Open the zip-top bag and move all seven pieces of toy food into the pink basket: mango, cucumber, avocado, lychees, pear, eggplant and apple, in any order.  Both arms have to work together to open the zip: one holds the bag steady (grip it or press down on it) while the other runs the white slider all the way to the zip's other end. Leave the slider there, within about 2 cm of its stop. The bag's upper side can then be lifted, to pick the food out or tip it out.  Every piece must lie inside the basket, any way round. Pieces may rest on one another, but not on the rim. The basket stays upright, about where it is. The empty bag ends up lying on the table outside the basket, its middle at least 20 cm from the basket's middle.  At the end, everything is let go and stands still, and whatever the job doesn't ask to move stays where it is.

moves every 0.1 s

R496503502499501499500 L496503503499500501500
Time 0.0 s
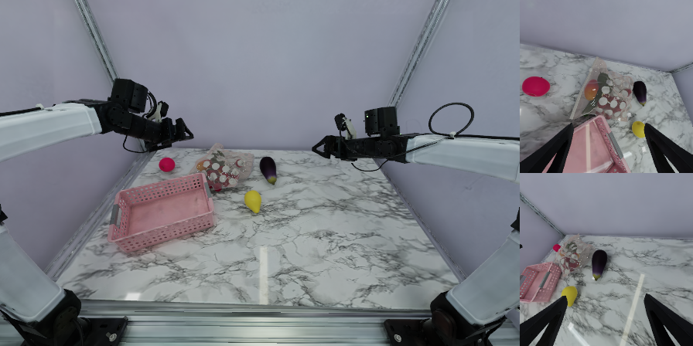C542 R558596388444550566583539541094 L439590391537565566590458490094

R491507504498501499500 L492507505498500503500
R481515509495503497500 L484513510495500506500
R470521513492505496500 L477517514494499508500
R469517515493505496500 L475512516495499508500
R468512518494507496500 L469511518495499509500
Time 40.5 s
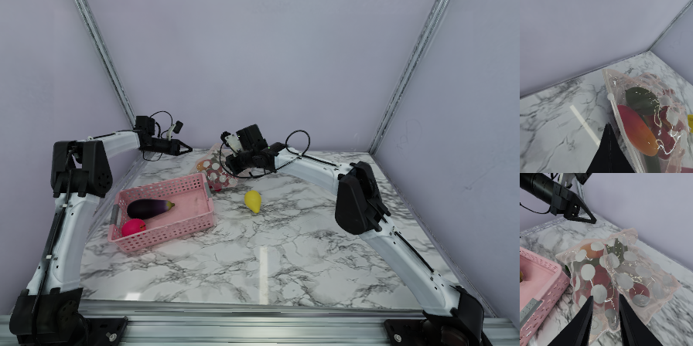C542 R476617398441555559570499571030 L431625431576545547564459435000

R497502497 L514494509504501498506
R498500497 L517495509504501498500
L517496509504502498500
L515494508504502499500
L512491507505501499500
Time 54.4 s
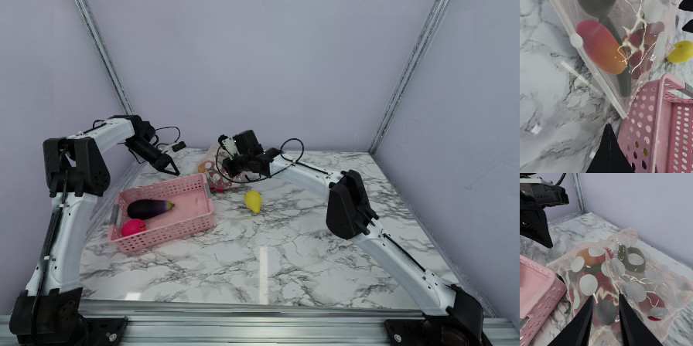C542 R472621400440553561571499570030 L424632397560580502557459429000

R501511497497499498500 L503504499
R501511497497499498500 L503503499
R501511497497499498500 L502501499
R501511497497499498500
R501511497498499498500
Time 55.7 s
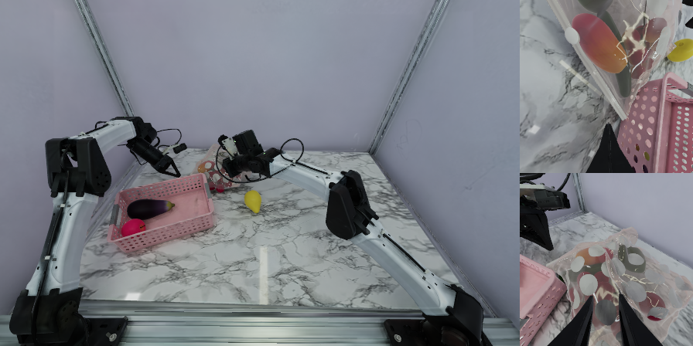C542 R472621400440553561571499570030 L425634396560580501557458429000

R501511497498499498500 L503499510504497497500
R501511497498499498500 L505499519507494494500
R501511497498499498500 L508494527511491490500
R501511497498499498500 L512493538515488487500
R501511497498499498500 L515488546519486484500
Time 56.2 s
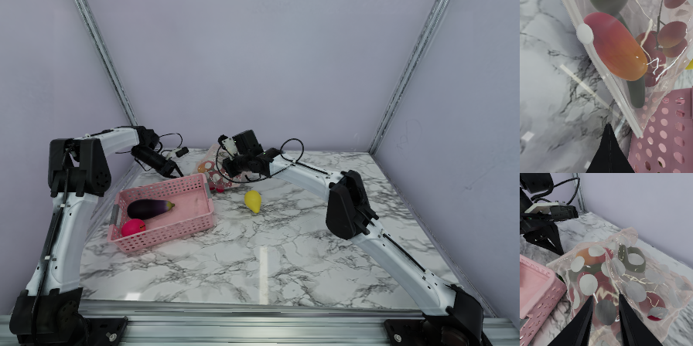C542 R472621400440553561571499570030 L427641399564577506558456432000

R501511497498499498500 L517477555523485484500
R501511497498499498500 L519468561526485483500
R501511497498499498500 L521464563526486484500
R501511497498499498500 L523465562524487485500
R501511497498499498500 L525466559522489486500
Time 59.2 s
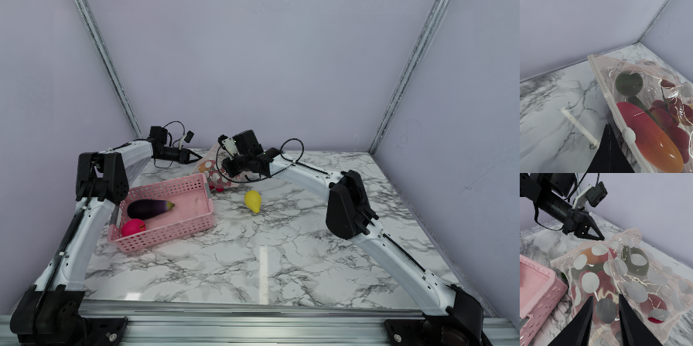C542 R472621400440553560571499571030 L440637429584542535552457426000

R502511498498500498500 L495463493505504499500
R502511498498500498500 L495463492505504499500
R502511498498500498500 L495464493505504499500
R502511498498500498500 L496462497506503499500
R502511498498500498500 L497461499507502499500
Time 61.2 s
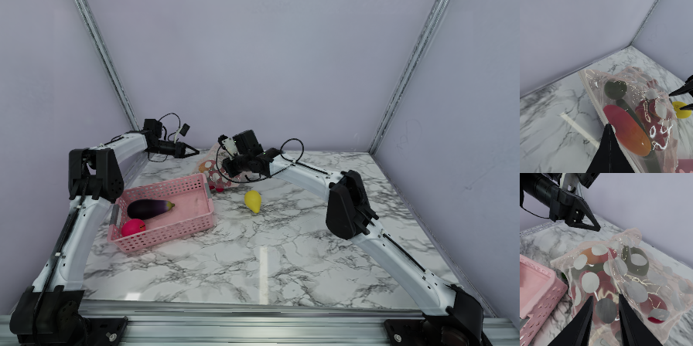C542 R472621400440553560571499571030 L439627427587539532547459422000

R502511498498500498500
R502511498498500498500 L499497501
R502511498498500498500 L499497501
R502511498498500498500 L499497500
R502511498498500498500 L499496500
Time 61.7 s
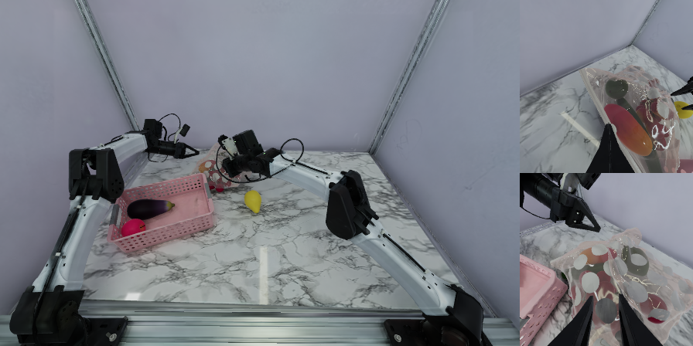C542 R472621400440553560571499571030 L438627427586539532548459423000

R502511498498500498500 L500496500
R502511498498500498500 L500496500
R502511498498500498500 L500496500
R502511498498500498500 L497496497501501502500
R502511498498500498500 L494495494500501505500
R502511498498500498500 L491493490500501508500
R502511498498500498500 L488489490501501509500
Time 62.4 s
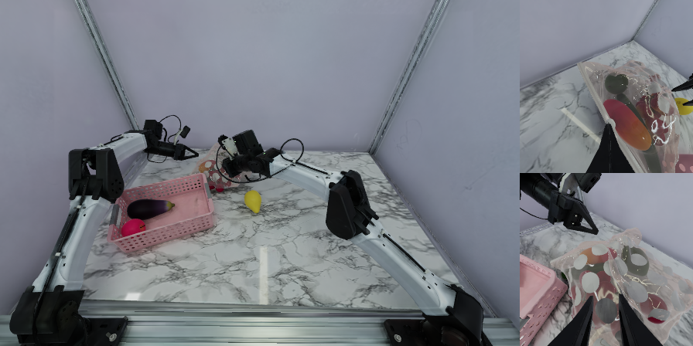C542 R472621400440553560571499571030 L437630425585544530549459423000

R502511498498500498500 L487487491502502509500
R502511498498500498500 L488481492503502508500
R502511498498500498500 L490477494504502507500
R502511498498500498500 L491485492502501506500
R502511498498500498500 L492487491501501506500
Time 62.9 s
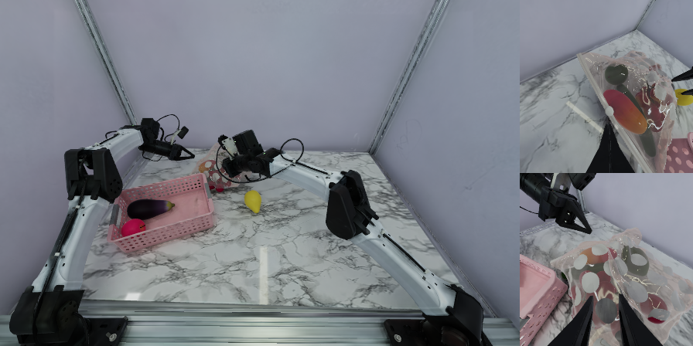C542 R472621400440553560571499571030 L434629422581551528551463422000

R502511498498500498500 L492484493502501506500
R502511498498500498500 L493482495503501505500
R502511498498500498500 L495481497503501503500
R502511498498500498500 L497478500505500502500
R502511498498500498500 L498478502505500501500
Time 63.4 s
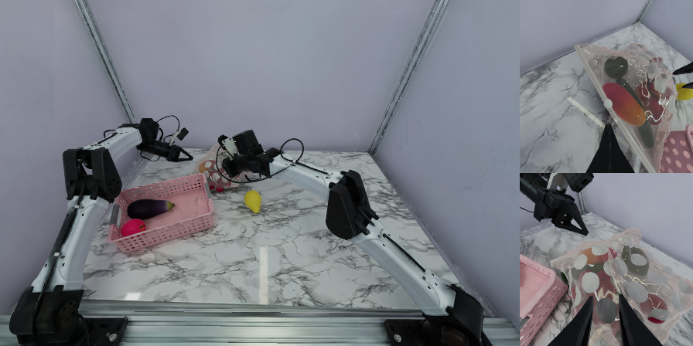C542 R472621400440553560571499571030 L433630420579555527552463423000

R502511498498500498500 L498480502505500500500
R502511498498500498500 L498481502505500500500
R502511498498500498500 L498482502504500500500
R502511498498500498500 L498485502504500500500
R502511498498500498500 L499493501
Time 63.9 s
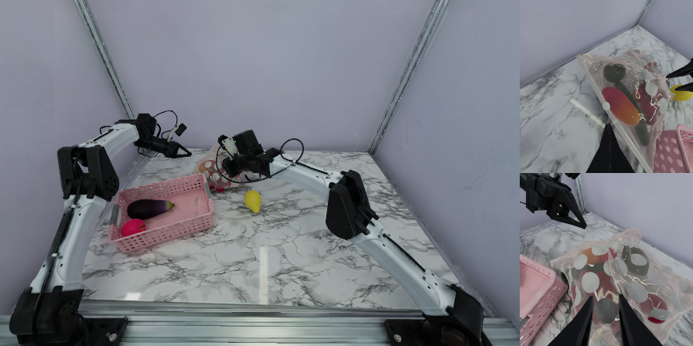C542 R472621400440553560571499571030 L432625421579555529552467421000

R502511498498500498500
R502511498498500498500 L501503501
R502511498498500498500 L501505500
R502511498498500498500 L501505500
R502511498498500498500 L501505500
R502511498498500498500 L501505500
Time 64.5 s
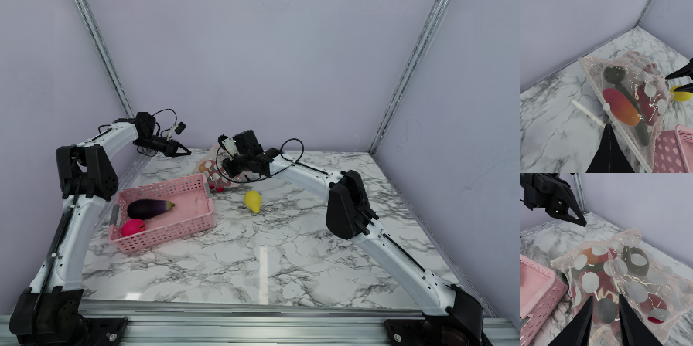C542 R472621400440553560571499571030 L432623421579554530552468421000

R502511497498500498500 L501505500
R502511497498500498500 L501505499
R502511498498500498500 L501505499
R502510498497500498500 L501505499
R503510498497500498500 L501502500
R502510497497500498500
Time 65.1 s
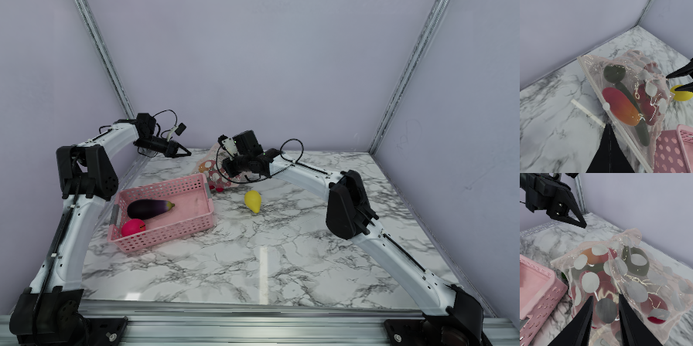C542 R472621400440552561571499571030 L432624421579554529552468421000

R502511497497500498500
R502511497497500498500
R502511497497500498500 L502501501500500500506
R502510497497500498500 L504503502
R502511497497500498500 L508506504
R502511497497500498500 L512510507501500499500
R502511497497500497500 L516514510
R502511497497500498500 L518519511501500499500
R502510497497500498500 L516520508
R502511498497500498500 L514521507
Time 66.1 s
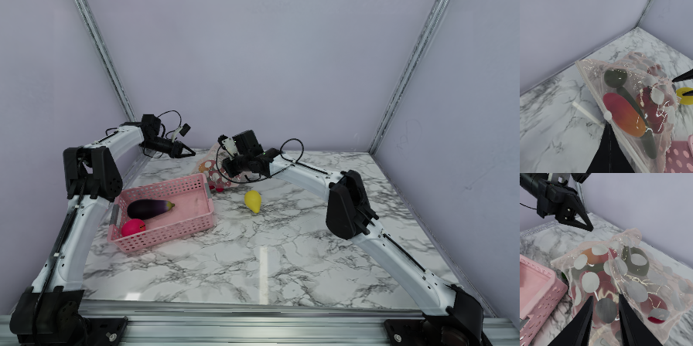C542 R472621400440552560571499571030 L435626423579553530551469420000

R502511497498500498500 L511518507
R502510498498500498500 L510516506
R502510498498500498500 L508517506
R502510498498500498500 L507517504
R502509498498500498500 L506518504
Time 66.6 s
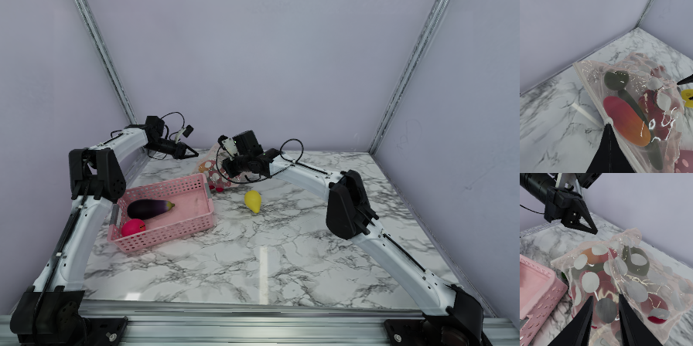C542 R472621400440552560571499571030 L438628425580552531551470419000

R502509498498500498500 L506521502497499501500
R502510498498500498500 L507525500495499502500
R502510497498500498500 L505525499494499502500
R502510497498500498500 L504523499495499502500
R502510498498500498500 L503518499495499502500
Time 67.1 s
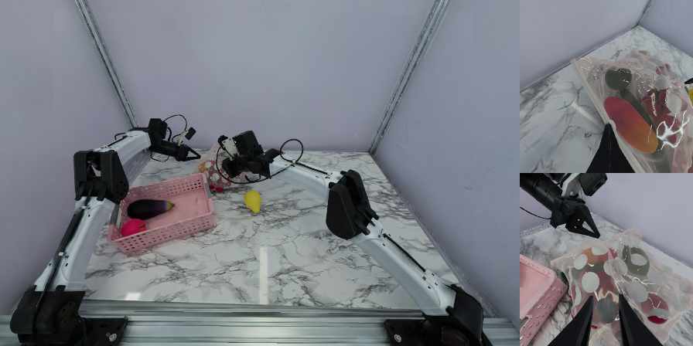C542 R472622400440552560571499571030 L440631425580552530551469419000

R503509498498500498500 L503513499496499502500
R503509498497500498500 L503512499496499501500
R502509498497500498500 L503514498496499501500
R502509497498500498500 L503515497495499501500
R501507498 L503515497495499501500
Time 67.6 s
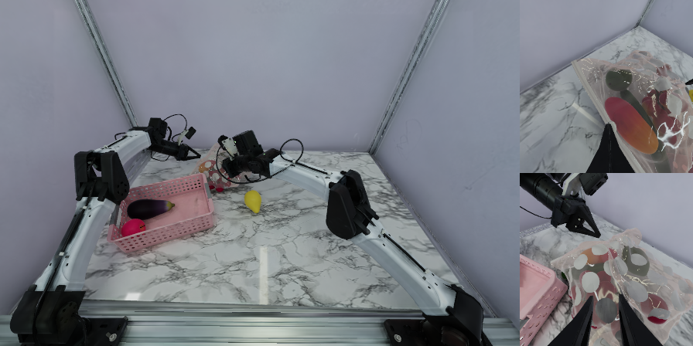C542 R472621400440552560571499571030 L440631426580552531551469420000

R501508498 L502514497496499501500
R502509498498500498500 L501512497496499501500
R502510498497500498500 L500508498
R502510498498500498500 L499505499
R502509498498500498500 L499504499
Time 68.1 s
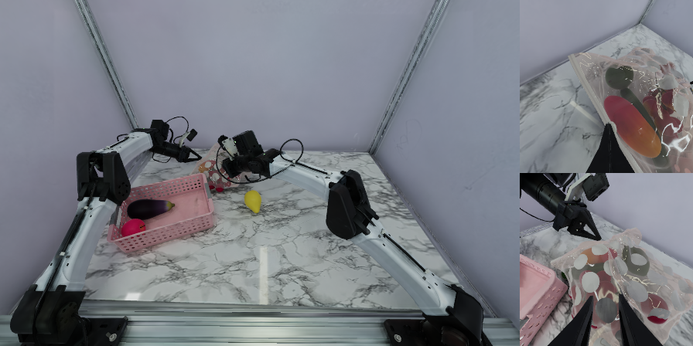C542 R472621400440552560571499571030 L440633425579554530552467421000

R501508498 L499504499
R502509498498500498500 L499504499
R502509498498500498500 L499504499
R502509498498500498500 L499504499
R502509498498500498500 L499504499
R502509498498500498500 L500504499
R502509498498500498500 L500504499
R502509498 L499503499
R502507498 L499503499
R501507499 L500502499
R501506499 L500502499
R501506499
R501506499
R501506499
R502506499 L500503498499500501490
R502506499 L501505498
R501506499 L502509496497500501500
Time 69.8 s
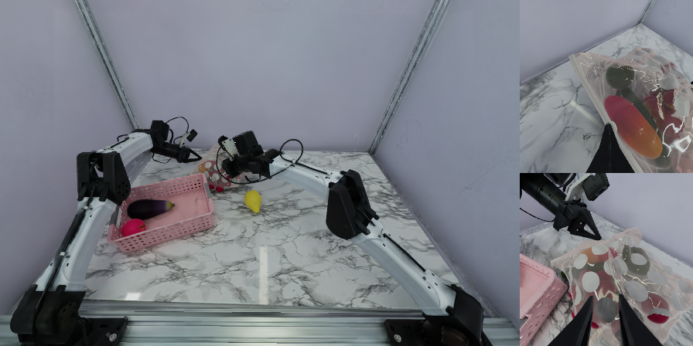C542 R472622400440553560571499571030 L440634425579553530551468421000

R501506498 L503512494496500502500
R501506498 L502514490495501502500
R502506499 L502516487494502503500
R502506499 L500517482494503503500
R502506499 L499517479494503503500
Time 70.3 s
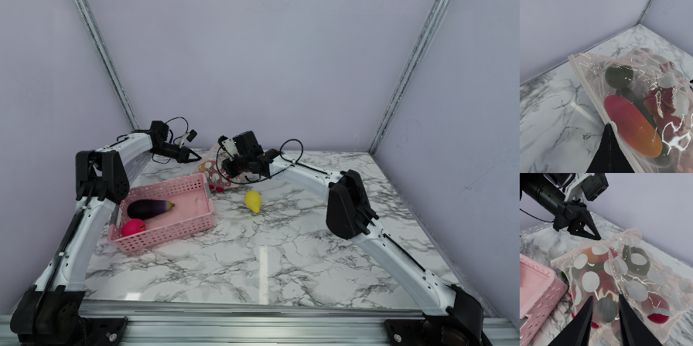C542 R472622400440553560571500571030 L440634424580553529551468420000

R501506498 L498518476494504503500
R502506499 L498517478495504504500
R502506499 L499517479496505504500
R502506499 L499517478496505504500
R502506499 L499517478496505504500
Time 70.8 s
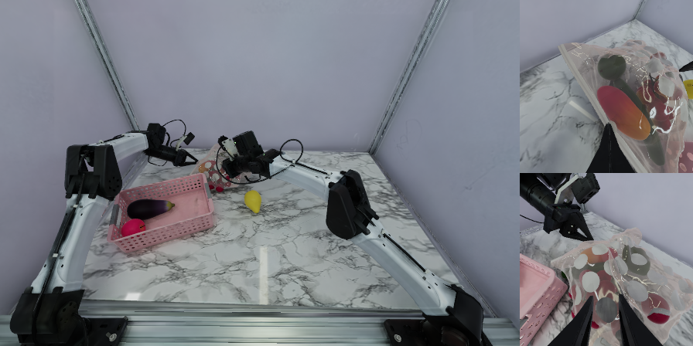C542 R472622400440552560571500571030 L438635420580553527548468418000

R502506499 L499517478495505504500
R502506499 L500517481496504504500
R501506498 L500517480495504504500
R501506498 L499517479494504504500
R501506498 L501516482495503504500
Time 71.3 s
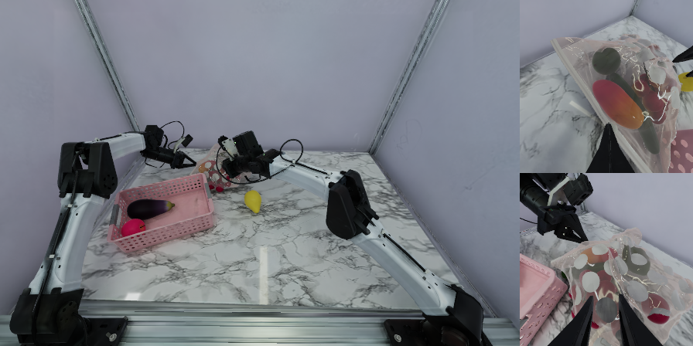C542 R472622400440552560571500571030 L437635416581554525546470416000

R502506499 L501516483494503504500
R502506499 L501516482493503503500
R502506499 L502515485494503503500
R502506499 L503515485493502503500
R502506499 L503515486493501503500
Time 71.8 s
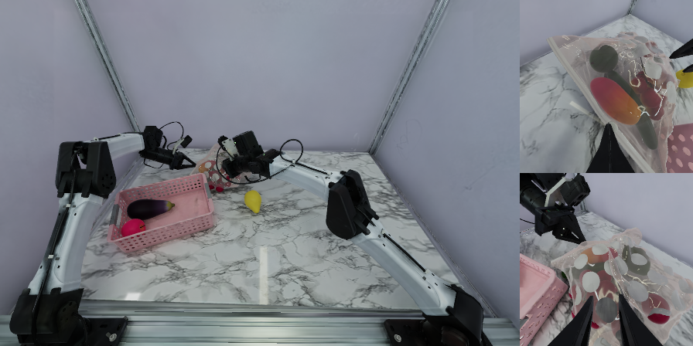C542 R472622400440552560571500571030 L436635415581554524544471415000

R503506499 L503515487493501503500
R502506499 L503515487493501503500
R502506499 L504515489494501503500
R502506499 L504515489494501503500
R502506499 L504515489494501503500
R502506499 L503515488492500504500
R502506499 L503515487489499504500
R502506499 L502514484484497504500
R502506499 L500514482479494505500
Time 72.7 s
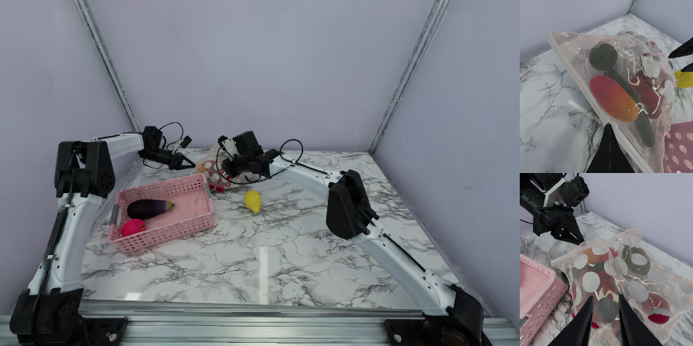C542 R472622400440552560570500571030 L436635414580555523545468417000

R502506499 L499513480473491506500
R502506499 L499512479470489506500
R503506499 L498512479470489506500
R502506499 L498511479472490506500
R502506499 L498511478477494507500
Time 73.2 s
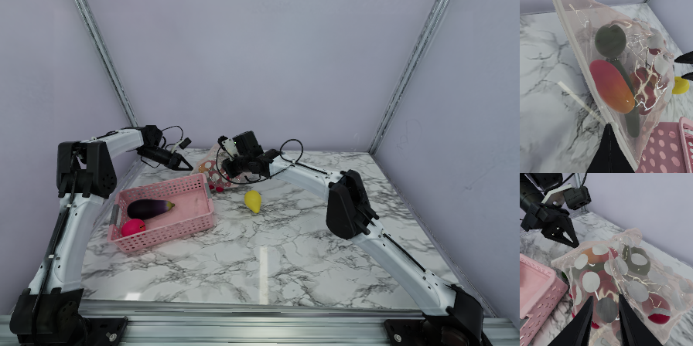C542 R472622400440552560570500571030 L434636409575564516556451434000

R502506499 L498510477482498508500
R503506499 L499510475487503510500
R503506499 L499510474492507511500
R503506499 L499509474495510512500
R502506499 L499509473496512512500
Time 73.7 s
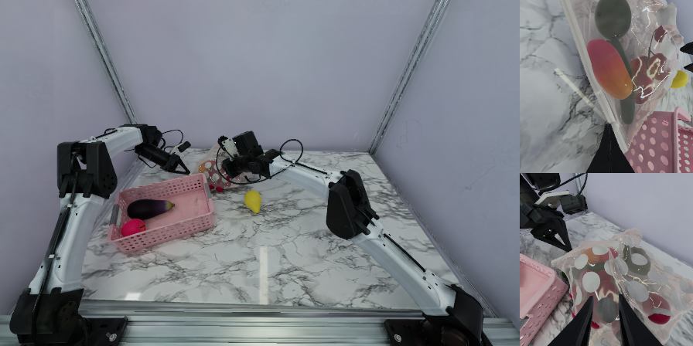C542 R472622400440552560570500571030 L432637404570570509560448439000

R502506499 L498509471495511512500
R502506499 L498508471495510511500
R502506499 L498508471495509510500
R503506499 L499508472495508508500
R503506499 L500508476495507507500
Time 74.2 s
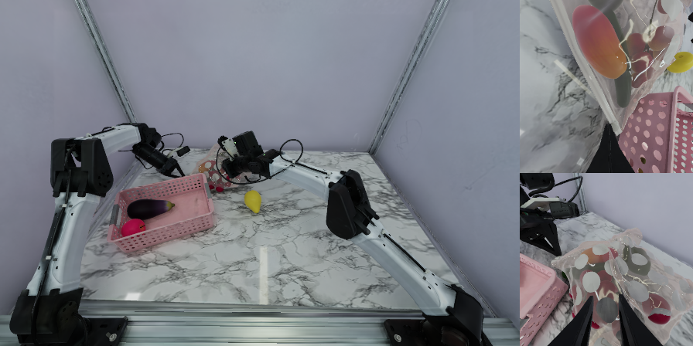C542 R472622400440552560570500571030 L429638396564577501559451436000

R503506499 L501507480496506505500
R502506499 L502504486497505504500
R502506499 L503502490498504503500
R502506499 L502498493499503502500
R503506499 L500494495500503502500
R502506499 L499490497500503501500
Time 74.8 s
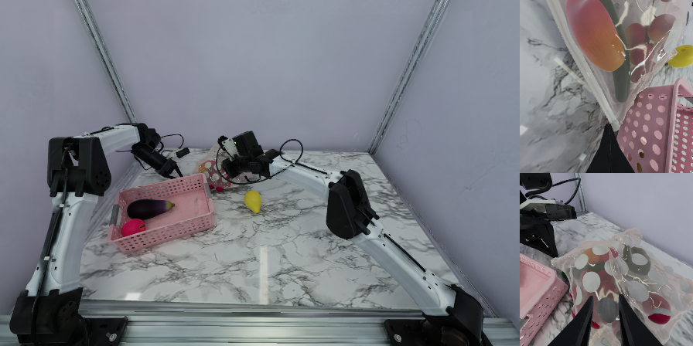C542 R472622400440552560570500571030 L428638395563578500559452435000

R502506499 L498487498501503501500
R502506499 L498485499
R503506499 L499484504504502499500
R503506499 L500483507505501498500
R502506499 L501483508506501498500
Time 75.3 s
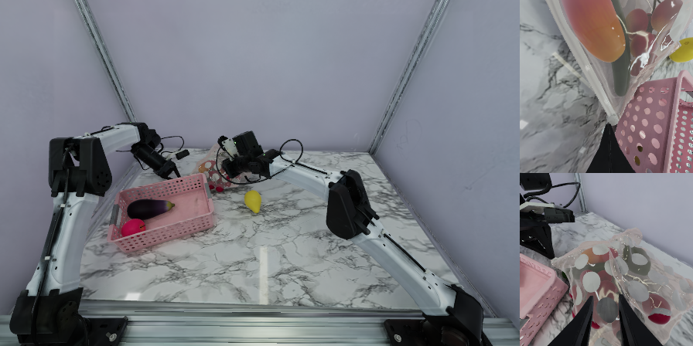C542 R472622400440552560570500571030 L427639392560580496560452436000

R502506499 L503483508506501498500
R502506499 L503483508506501498500
R503506499 L503483508506501498500
R503506499 L502483508506501497500
R502506499 L502483508506501497500
R502506499 L503484507506501497500
R502507499 L503488505504501497500
R503507499 L503491502502500497500
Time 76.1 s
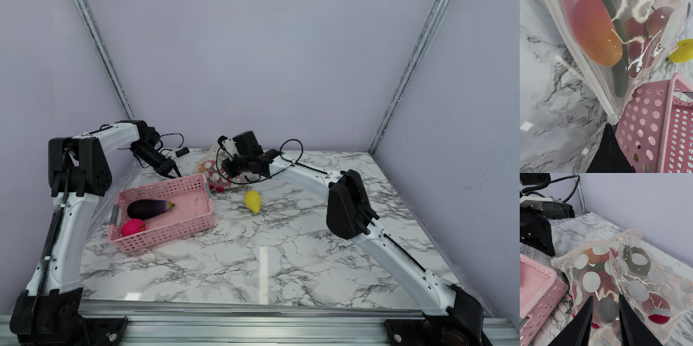C542 R472622400439552560570500571030 L427637394560580497559454434000

R503506499 L503491502502500498500
R502506499 L502494501
R502507499 L501495501
R502507499 L501495501
R503506499 L500496501
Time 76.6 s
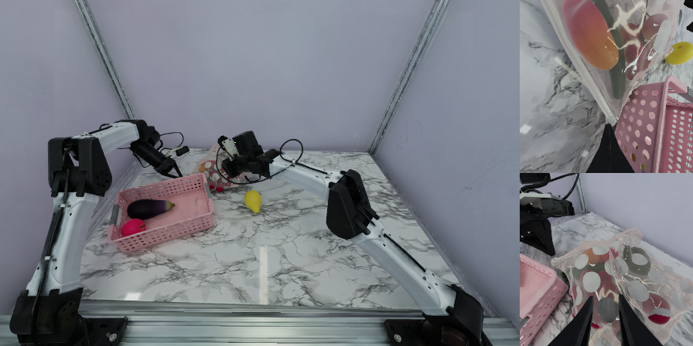C542 R472622400439552560570500571030 L428636394561579498558453433000

R503506499 L500496501
R502506499 L500496501
R502507499 L500496501
R502507499 L500497500
R502507499 L500498500
R502506499 L500498500
R503507499
R503506499
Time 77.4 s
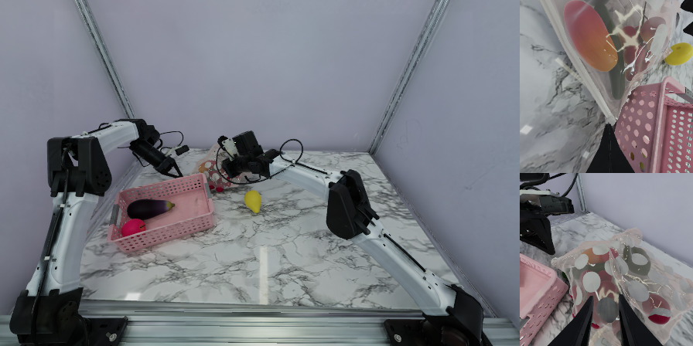C542 R472622400439552560570500571030 L428635394561579499558454433000

R503507499
R502507499
R502507499
R502506499
R503506499 L499497500501501501500
R503507499 L498493500502503503500
R502506500 L496484501506506507500
R502507500 L493475503510510510500
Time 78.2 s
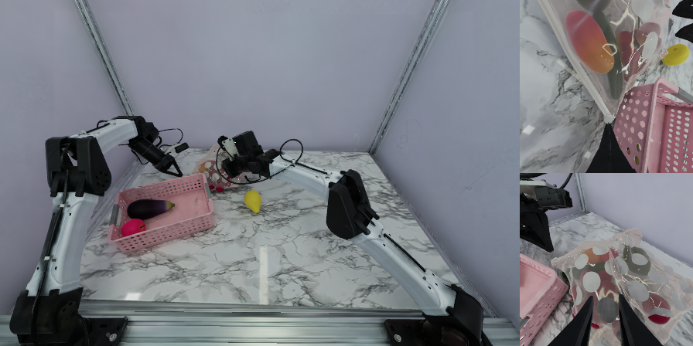C542 R472622400439552560570500571030 L428633395561579500558455432000

R502506502 L492476501512514515500
R502506504500500500500 L494477498513517518500
R501506506501500501500 L497486494512518521500
R501507509502500502500 L499493492510519522500
R501506511503500502500 L499497493510518523500
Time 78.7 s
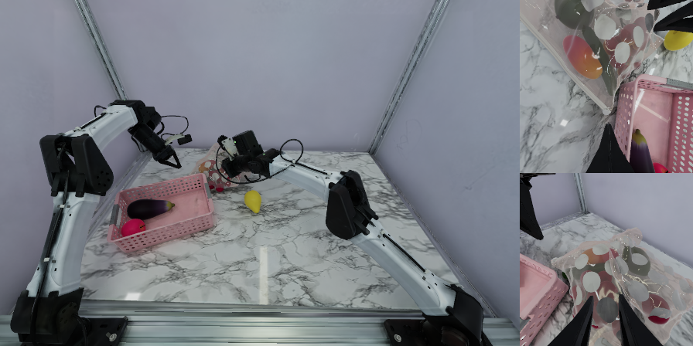C542 R472621400439552560570500571030 L428622395548588504550476417000

R501506512503500503500 L497501495510518523500
R502503511503500502500 L495502496511517523500
R503500510503501502500 L495503497511518523500
R505493508 L495504499512518524500
R506486507502501502500 L496503503514519524500
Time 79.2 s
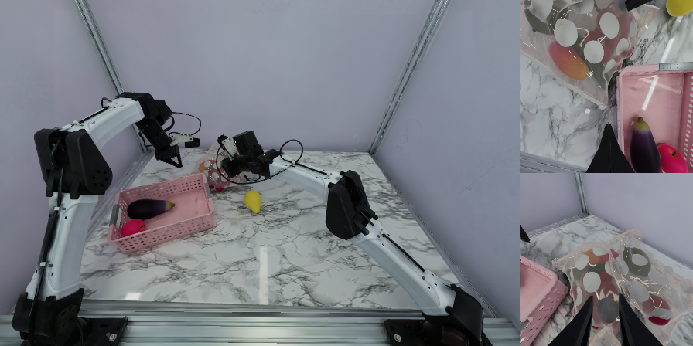C542 R471621400438551560570500572030 L432618391527596507532498405000

R509475502500500503495 L496505504513518524500
R512463497499500504495 L495504505513517523500
R515450491497499506492 L493505508511513519500
R515435487497499508492 L491506508509509515500
R512432489499500510492 L491507509507506512500
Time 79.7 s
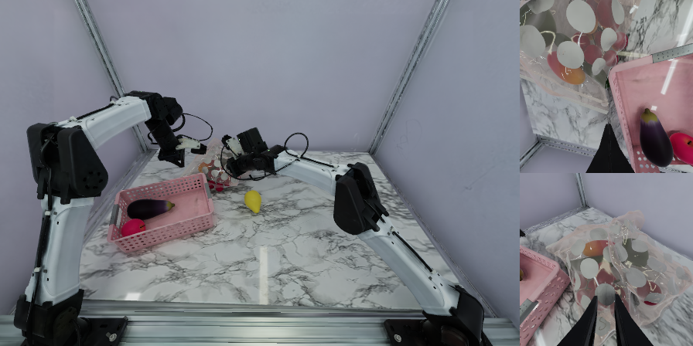C542 R476621397440558555570505572019 L434616389512598515513513402000

R508421489501499513492 L490509509504503509500
R502416495506500515492 L491509508503502507500
R499413501510500515493 L492509507502501505500
R496409508513501516495 L494509507502501505500
R495409510515501516500 L495509505501500504500
